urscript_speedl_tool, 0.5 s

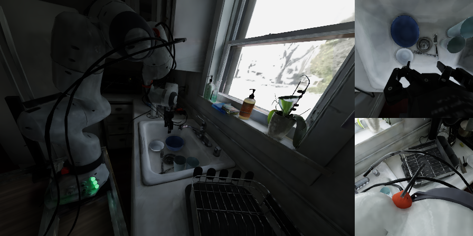R -17 465 751, 0 100 0, 35 0 -94, 88. Camera 528, 5 43 90, 99 -12 0

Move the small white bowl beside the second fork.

halt
